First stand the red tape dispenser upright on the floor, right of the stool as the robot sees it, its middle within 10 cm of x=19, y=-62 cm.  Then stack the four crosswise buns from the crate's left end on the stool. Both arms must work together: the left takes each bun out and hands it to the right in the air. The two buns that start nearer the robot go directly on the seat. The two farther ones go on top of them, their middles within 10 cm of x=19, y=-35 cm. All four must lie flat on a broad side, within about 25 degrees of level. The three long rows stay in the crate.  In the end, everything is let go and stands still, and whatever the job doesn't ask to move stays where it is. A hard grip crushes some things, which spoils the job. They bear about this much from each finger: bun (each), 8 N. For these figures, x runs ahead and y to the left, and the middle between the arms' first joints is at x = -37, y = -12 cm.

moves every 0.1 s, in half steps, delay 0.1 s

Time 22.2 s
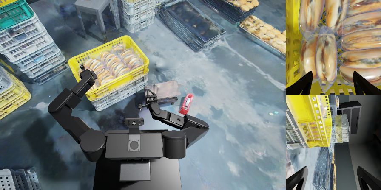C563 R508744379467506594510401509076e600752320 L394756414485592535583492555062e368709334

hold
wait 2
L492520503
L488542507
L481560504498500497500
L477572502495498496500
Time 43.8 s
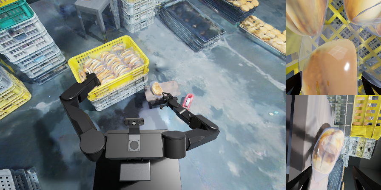C563 R543796402445527579484404522062e611742313 L386789416476597506583517553089e384707349

R501504487 L507496480505502486500e462510468
R501504487 L504498485504502492500
R504504489 L508500494504502492500
R504502495 L512504496504502492500
L508510491504500492500
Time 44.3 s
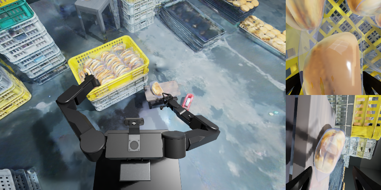C563 R543796400445527579484404523062e611742313 L387789414481598509584511553089e379708345

L507508492502500493500
L506500495501500494494
L505496496501500494494
L503494498
L503494498
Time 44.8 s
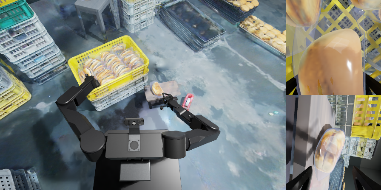C563 R543796400445527579485404523062e612742313 L387791413483598510585509553083e378710344

L503494498
L504496499
L504498499502500499494
L503498500500500500494
hold
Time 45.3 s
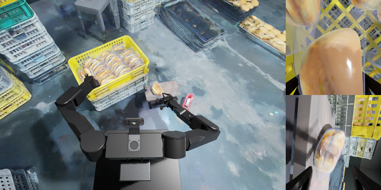C563 R543796400445528579485404523062e612742312 L387791413484598511585508553079e378710344

hold
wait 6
R504476482506506498506 L497488502
R510454463512510499506 L492476503
R506440448513508498500 L492466509
R485442456512508496509 L488456511
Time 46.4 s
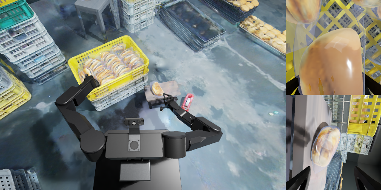C563 R545792396451525583485403520067e614740310 L388789412485598509585507553079e378709344

R456438463514506499509 L488454511
R443442467514506502505 L489458508
R436454470508504501500 L492448509
R427460475508504501500 L493436508
R416458477511502504500 L493426510
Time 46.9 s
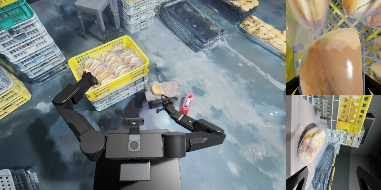C563 R538780388461518590482402512075e616739307 L387780414486599509584507553079e377703343

R412460475508500504500 L498426511
R419460478508502501500 L500430507504504502500
R420458479511502502500 L503434508503506500500e491472492
R419454481512502503500 L509428508504506499500e493470490
R421454481511504504500 L520426510505506496500
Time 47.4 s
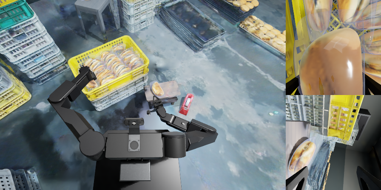C563 R520773382468513594480402506075e607749311 L387763415486599509586507551079e375694342

R421454481511504504500 L527416513508510497500
R444466489508498504500 L516444511507508500500
R447466489507498502500 L524458505504508499500
R447464489510506497500 L536454501502510499500
R420452482512504503500 L550438508506514498500
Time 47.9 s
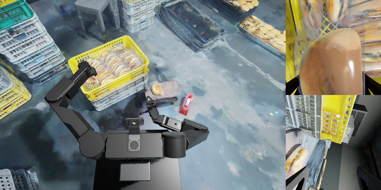C563 R508767378474508596479402502075e598757316 L394750416491599512589503546079e376687342

R439464485508498507500 L562448509509514498500
R475478496505496504500 L578470505506514498500e523468515
R502492506 L590480501502516496500e530472520
R502492506 L581476502504516502500
R502492506 L578486502506512498500
